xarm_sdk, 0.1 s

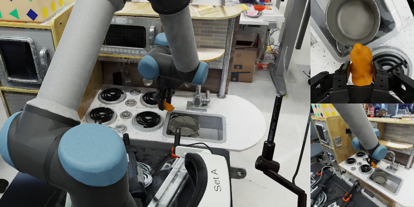R 643 -38 82, 7 0 -100, -86 50 -6, 37. Camera -378 -181 786, 81 15 -56, 18 -98 0
arm.set_servo_cartesian([643.1, -37.5, 81.8, -176.4, 2.4, -119.8])
arm.set_gripper_position(374)

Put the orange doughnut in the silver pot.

arm.set_servo_cartesian([639.7, -61.9, 83.9, -177.4, 2.8, -123.8])
arm.set_gripper_position(0)
